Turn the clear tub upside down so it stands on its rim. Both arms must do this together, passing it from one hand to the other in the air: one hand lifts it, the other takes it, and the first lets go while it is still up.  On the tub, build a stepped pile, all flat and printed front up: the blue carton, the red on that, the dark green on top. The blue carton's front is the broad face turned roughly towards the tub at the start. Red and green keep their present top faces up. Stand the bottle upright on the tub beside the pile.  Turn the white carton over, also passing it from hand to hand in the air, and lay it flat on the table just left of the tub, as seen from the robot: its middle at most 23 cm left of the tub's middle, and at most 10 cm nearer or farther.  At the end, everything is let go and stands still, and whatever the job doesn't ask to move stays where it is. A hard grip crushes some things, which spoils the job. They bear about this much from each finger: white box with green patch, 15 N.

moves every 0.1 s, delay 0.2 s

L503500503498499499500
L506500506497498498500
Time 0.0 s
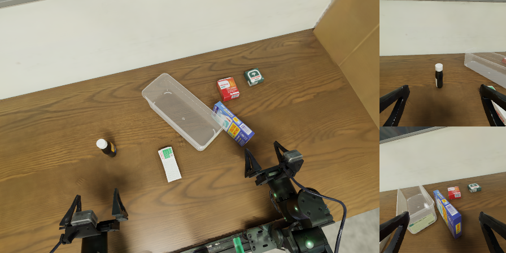C569 R551646292471511595595518526096 L436646260483511598599500517095

L514497515493495496500
L517491522492490494500
L523486532487483491500
L523484539485476489500
L529482547484471487500
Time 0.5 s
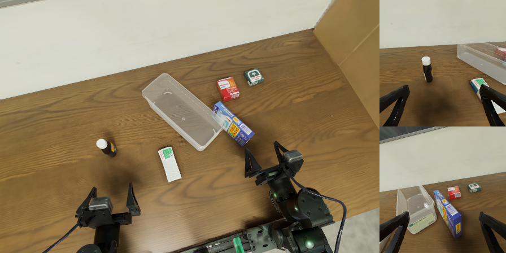C569 R551646292471511595595518526096 L446651266488526596599500512095

L533481552484468485500
L540482556486468483492
L547482560488469480492
L552487561490470479484
L555494560489472479488
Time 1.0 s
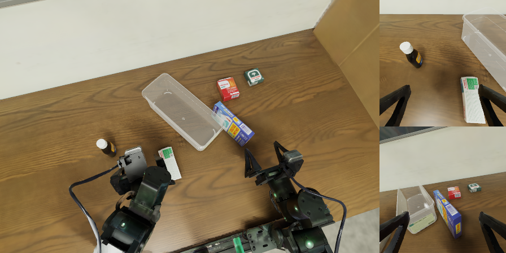C569 R551646292471511595595518526096 L462653284468564569592505538089

L555501554490475479483
L555505550490478479488
L546505539492483482486
L539506532494486485491
L527504521497490489495
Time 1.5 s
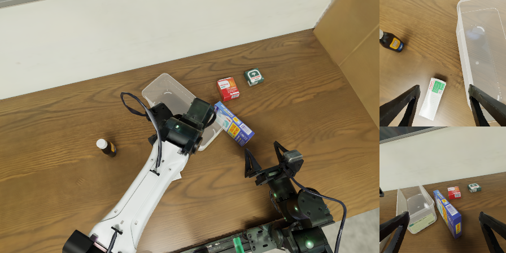C569 R551646292471511595595518526096 L481654306462584538576505564062

L519503515500492491500
L510501508501495494500
L506499505501497496500
L503500503501498498500
L502501503
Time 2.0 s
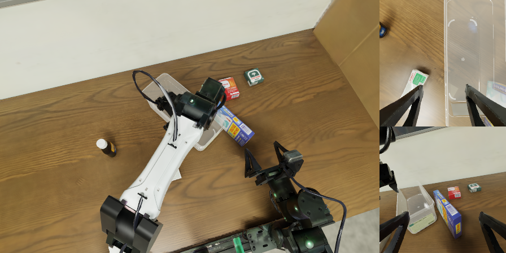C569 R551646292471511595595518526096 L489655312468590531570501571056

L502502503
L502502503
L501502503
hold
hold
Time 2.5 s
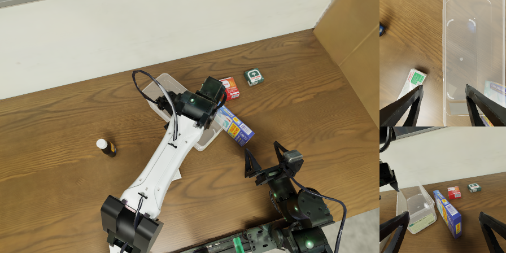C569 R551646292471511595595518526096 L489655313469590531570500572056

hold
hold
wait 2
L497503502500500500494
L495506504500500500494
L489515509499501501491
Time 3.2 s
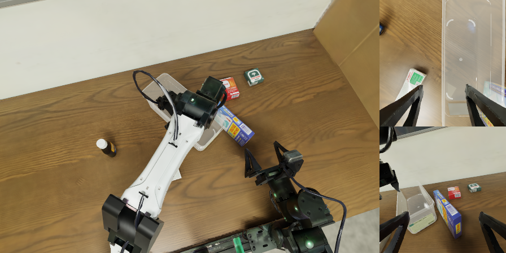C569 R551646292471511595595518526096 L490656313469590531569499572054

L483523514499502501493
L476536515497502502500
L474545514495503503500
L479545511495504503500
L483544508495504502500
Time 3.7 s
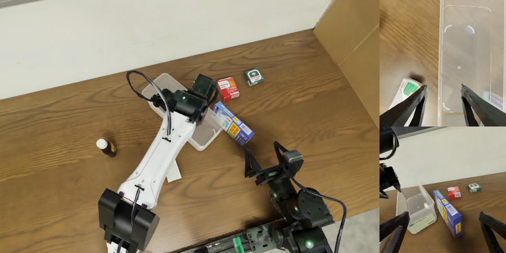C569 R551646292471511595595518526096 L485661319470589533568496573044

L489534503496504502500
L492525500496504502500
L495516498497503502500
L496511498497503501500
L497510497497502501500
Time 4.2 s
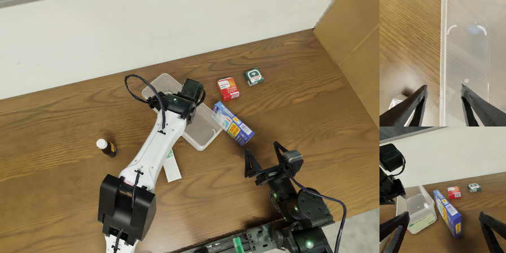C569 R551646292471511595595518526096 L480673324470590532569498572044

L497510497497502501500
L497509497498502501460
L497506497498502501460
L497497497498502501480
L497487497498501501494
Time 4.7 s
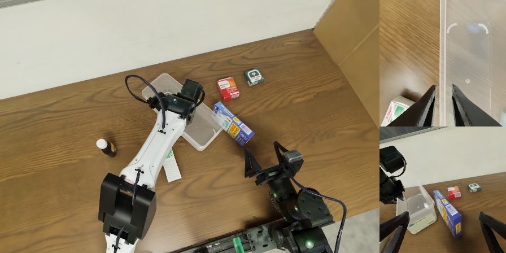C569 R551646292471511595595518526096 L480674324470590531570498572013

L497470498502503502494
L497456499506505502494
L497441498514510503494
R499499500 L495425495521514505494
R494494501500495502500 L492416494529518507494
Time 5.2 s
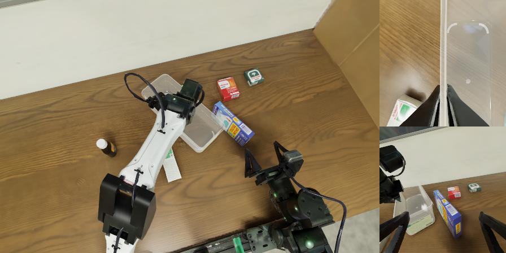C569 R551646292471511595595518526096 L479673322469590530572501570006

R490489502500490504500 L491416491533520510494
R479477503501479507500 L491428485531522513494
R468466503501470510500 L491440481528522516494
R455456501501460513500 L490450480527522517494
R447448499501453514500 L491453480527522517494
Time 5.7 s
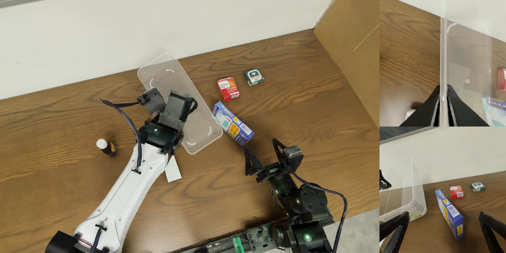C569 R550646295464512593592522533096 L476650322477569569586481548006

R445450497500449513490 L491454480528522516494
R446454495498448512490 L493455481528523515494
R448458493498449510460 L493458481527524515494
R450461492497451508462 L496461481527524515494
R453465492499459506464 L501465482525523514494
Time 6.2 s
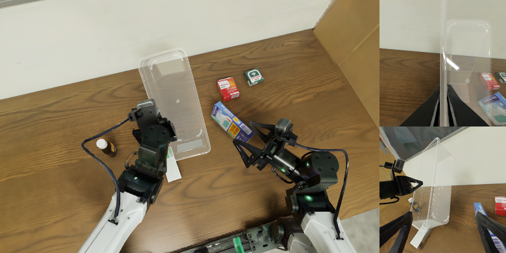C569 R533633299421506561559536572078 L473636317491532594597483515006

R454470492500465505481 L505468483523522512494
R463477493500477503492 L507473485518519510494
R471483496500486502500 L508475487514515507494
R481485498502492501500 L509477489510511504494
R488486501502496501500 L508478491508508501494
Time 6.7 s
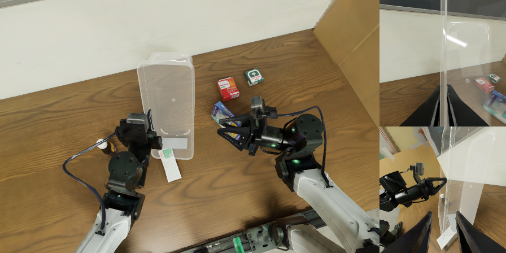C569 R517625299402501522520543588033 L470629313510506599599497490006

R493486502503498501500 L505478492506505500494
R495486502503498501500 L503478493506503499494
R496486503503499501500 L502478493506502499494
R496487503503499501500 L501478493506502499494
R496487502503499501500 L501481494505502499494
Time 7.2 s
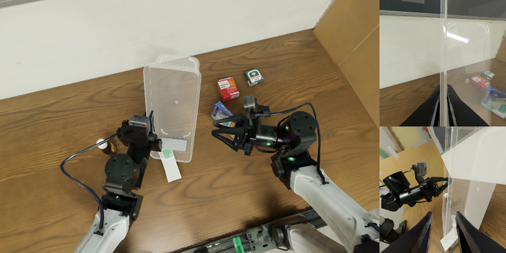C569 R514625298402501518517544588033 L472629312517504598599500483006

R497490502 L501489497503501499494
R499494501 L500497499
R499497500
hold
hold
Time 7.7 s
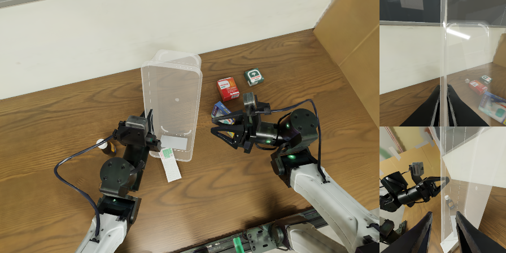C569 R513622299401500517515543589033 L472623311519499598598500481006

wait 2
R497499500
R494499501
R487499502
R482499505
R478500506
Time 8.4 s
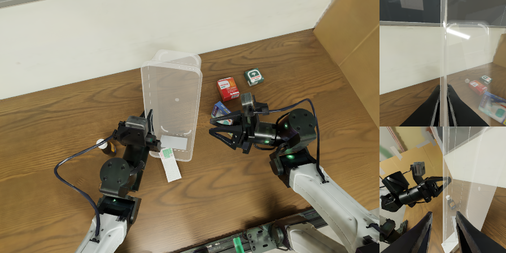C569 R511622298401500515514542590033 L472623311519499598598500481006

R478500508
R482500509501503500500
R487500509501504500500
R492500508501504500500
R495500506501503500500
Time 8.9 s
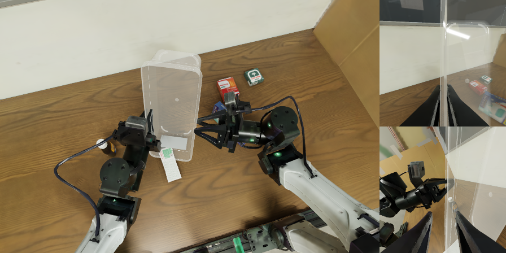C569 R502622298401500513512543590033 L472623311518499598598500482006

R498500504 L503500500
R499500503 L504500499
R499500503 L504500499
R499500503 L504500499
R499500503 L504500499
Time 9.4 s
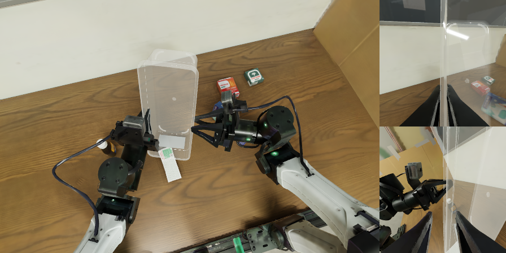C569 R501622299401500515514543589033 L470623311516499599599500484006

R500500502 L504500499
R500500501501501500467 L504500499
R500500500501500500467 L504500499
R499499498501499500490 L505500499
R499499497501498500493 L505500499
R499500497501498500493 L504500499
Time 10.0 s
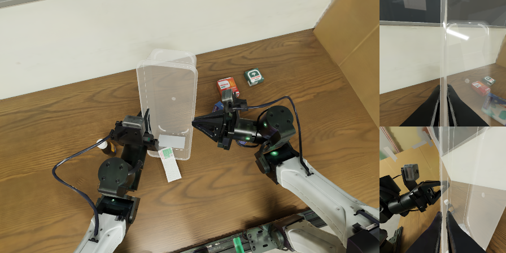C569 R501622301402500519517543589007 L470623311516499599599500484006

R499499497501498500493 L504500499
R499500497 L504500499
R499500497 L504500499
R499500497 L504500499
R499500497 L504500499
R499499497 L504500499
R499500497 L504500499
R499500497 L504500499
R499499497 L504500499
R499500497 L504500497500502500534
R499500497 L503500495500502500534
R500499498 L498501486500501501521
R502498500 L486504480499497501500
R502498502 L474509471495496502500
R502498504 L464513467490495503500
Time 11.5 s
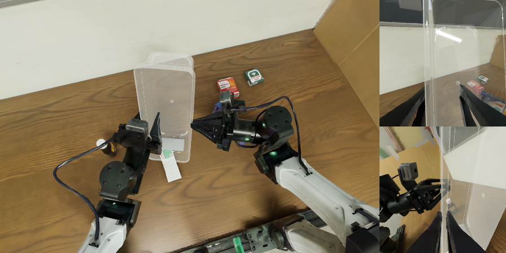C569 R500622299401500515513543589007 L473623308521498598598499479039

R502498505501503500493 L447521470482494504500
R502498504 L434525475477493505500
R502498502 L427532482471494506500
R501498501 L428531488470496507500
L432526497471498509509
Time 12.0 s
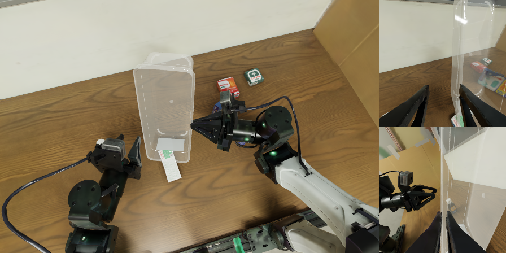C569 R500622300401500515514542589007 L457633293516525595599496485039

R500498499 L435529502470499511509
L444533505472500511522
L449531507476500511518
L460521507484500510508
L467513505489500509500
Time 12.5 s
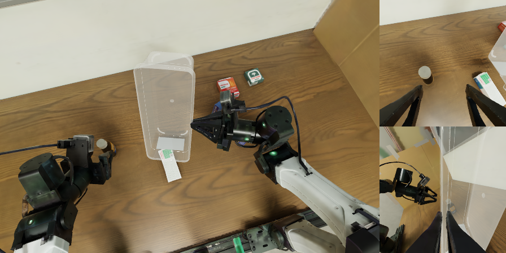C569 R500622300401500516514542590007 L434649289511568572599493492061

R501498499 L474506502494499508500
L477503502496498508500
L479503500497497507500
L480504500497496506500
L481504500497496505500
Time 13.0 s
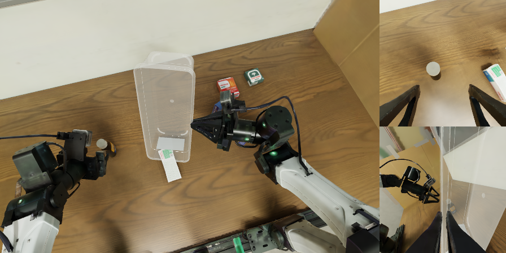C569 R500622300401500516514542590007 L429653290511575565599496489065

L481504500497496505500
L484503499497497504500
L490502499498498503500
L495500500
L498500500
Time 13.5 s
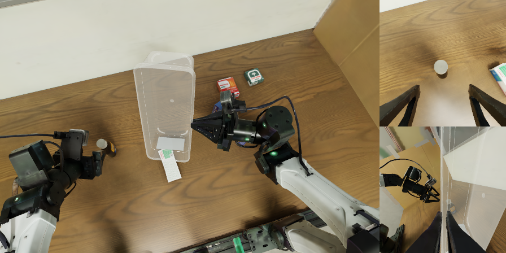C569 R500622300401500516514542590007 L425654290506577563600499491065

hold
hold
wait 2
L501505504
L501509507
L501518515
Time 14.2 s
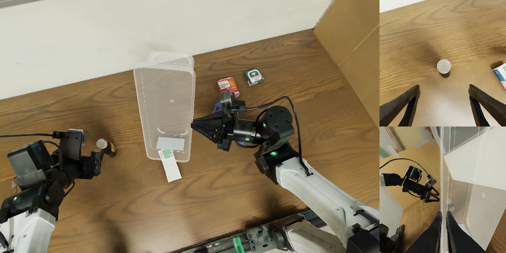C569 R500622300401500516514542590007 L424654290505578563600501492065

R500501501501500499493 L502525520
R499501501507499498493 L504531521
R498501501513498497493 L508534520
R497501501523496495493 L508528514
R496505500529494493493 L507522509
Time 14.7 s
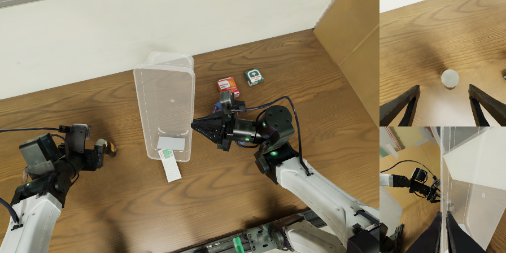C569 R500622300401501516515539591007 L422662298504577564600502491065

R495508500534493492493 L506513505
R495510501537492491493 L507509503
R494513501538492490493 L507506502
R494512501540491490493 L506505501
R494511501542491491493 L506505500
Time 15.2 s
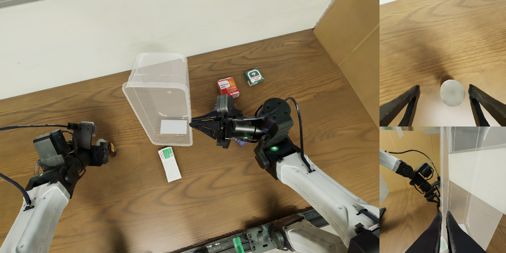C569 R499622300401504511511503599007 L423668301504578563600502492065

R494511500543490491493 L506504501
R494512500543490491493 L506504501500499499460
R493512500543489491493 L506504501500499499460
R492511500543489492493 L505500499500500499476
R492511500543489492493 L503496498499500499490
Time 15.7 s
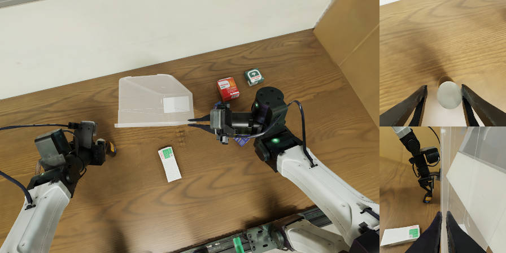C569 R498624301401513507500455590007 L423668302504577563600502492037

R488512501541490492493 L499484495499501499491
R484514502539490491493 L494471493500502499491
R472517506535491491493 L482454489502504500490
R464521510532492492493 L472436489506507501490
R452527515527493493493 L462419491510510502490
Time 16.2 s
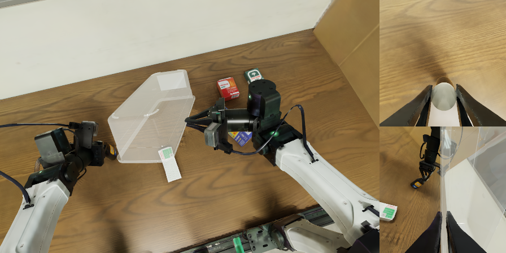C569 R496625302402520505486418555007 L423668299506582557600498493030

R446532519523495493493 L459412491513514503490
R443537520520496493493 L460414491513518503490
R444541520518497494493 L463420491512521503490
R445545519516498494493 L470434498512522503490
R447549518513498494493 L476451501510521503490
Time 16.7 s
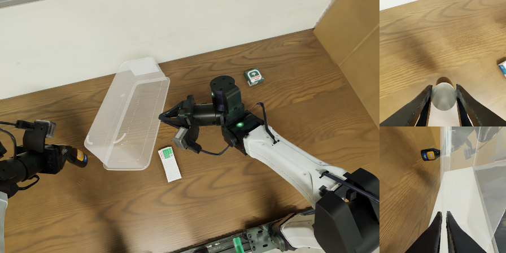C569 R476633308403525504476405521007 L406643290511583555599495488030

R451553515509499495493 L487468503509517502490
R455554513507499496493 L494475505509513502490
R465557508502499497493 L500482504508510501490
R472558505 L503485503507507500490
R482560500498499498493 L503488502506505500490
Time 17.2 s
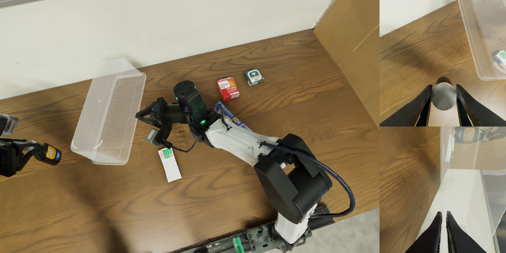C569 R457649316404528507472404503007 L397630290519580556596498471030

R489560496497499498493 L503489501505503499490
R493555493497499497493 L502489501505503499490
R496552490496498497493 L502489501505502499490
R497543489496498497493 L502490501504502499490
R497537487495498497493 L502493500503501499490
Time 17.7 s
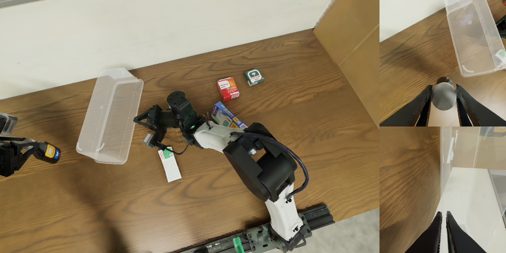C569 R452666320404527509473404500007 L397629290520579558595499468030

R498530487495498497493 L502495500
R498526487495498497493 L501497500
R498525486495498497493 L500498499
R498525486495498497493
R498525486495498497493
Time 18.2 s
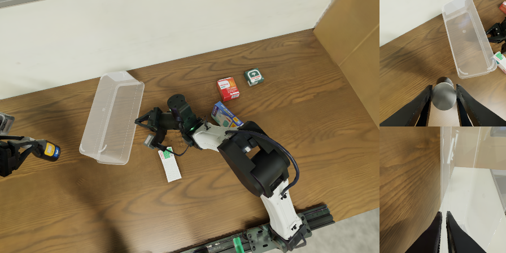C569 R452670320404527510472404500007 L398627290522577560594499467030

R498525486495497497493
R499523487495498497493
R501517491496499498493
R502509495497499499493
R501503498
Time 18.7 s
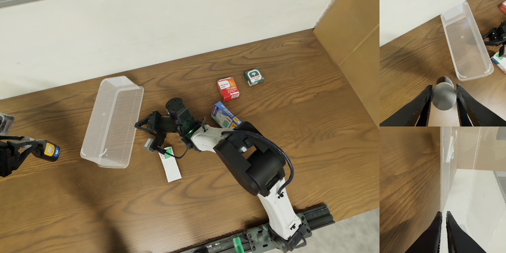C569 R451675317405530508470404502007 L397627290522577560594499467030

hold
hold
R500503499499500500507
R500505499
R500511499499500498500
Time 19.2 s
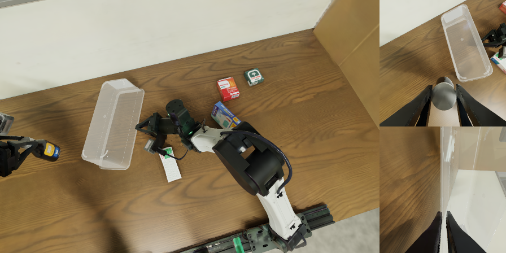C569 R451676317405530507470405503007 L397627290522577560594499467030

R500515499499500497500
R501518499499500495500
R501519500500500494500
R502519501500500493500
R503522501499500491500
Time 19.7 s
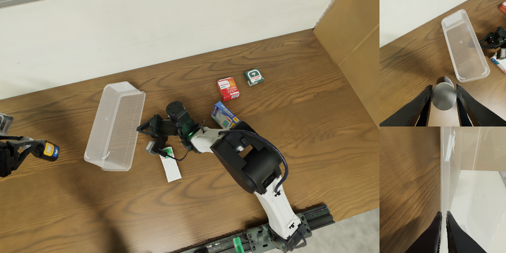C569 R452680316406532506468405504008 L397626290522577560594499467030

R502521502499501492500
R502520503500501492500
R503519503500502493500
R503519503500502494500
R503519502499502494500
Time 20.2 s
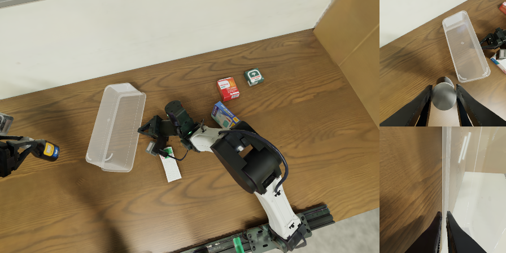C569 R452682316407537505463407503008 L397626290522577560594499467030

R503519502499502494500
R503518503499502495500
R503518503499502495500
R507515502499502495514
R512510501499502495509
R517488502501502498500
R522468502501502500500
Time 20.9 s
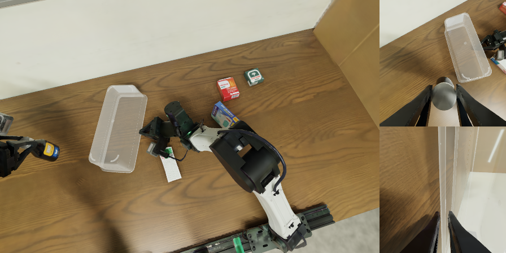C569 R453687315409542504458409506016 L397626290522577560594499467030

R530445505497508500500
R535426510494513500500
R542420514487522498500
R548425516480529496500
R555439515475536495500
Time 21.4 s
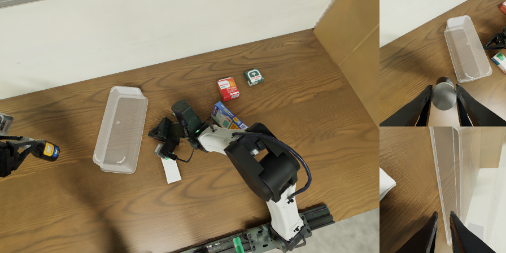C569 R464681312415552505450416520017 L397626290522577560594499467030

R559449516472540494500
R561458515471543494500
R560459517473545494500
R558457520476547494510
R557453523479548495510
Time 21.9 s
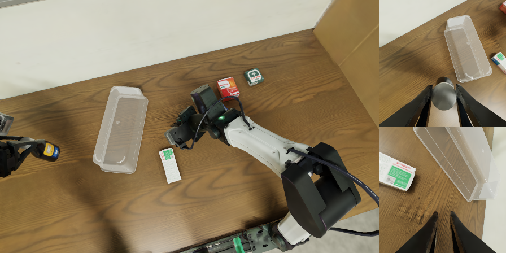C569 R487667313432572514456445571017 L397626290522577560594499467030

R557454525482549495516
R558458523483550494512
R560463522485551493517
R561466521486551492512
R560470521488550491516
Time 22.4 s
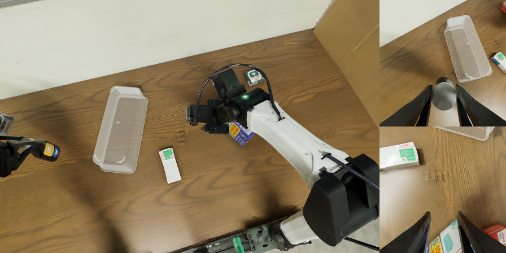C569 R512661315459590513501486599040 L397626290522577560594499467030

R558475520489549491511
R548484518492541491510
R540488515494534492505
R525488513499523495500
R515488512502516498500
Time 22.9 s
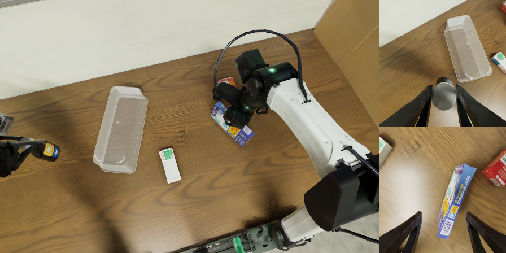C569 R534655319482598508554503584062 L397626290522577560594499467030

R508488511504509500500
R505488509504506501500
R505489509504504501500
R504489508504504501500
R504489509505503501500
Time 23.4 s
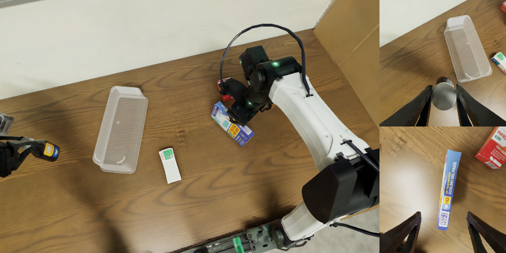C569 R538655320488599507566503575063 L397626290522577560594499467030

R503490506504503501500
R502492503503501501500
R501493502
R500494502
R499494501
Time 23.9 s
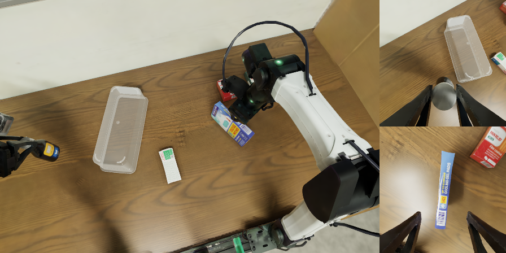C569 R539653322488599509568502573063 L397626290522577560594499467030

R499494501
R499495501
R499495501
R499496501
R499498501
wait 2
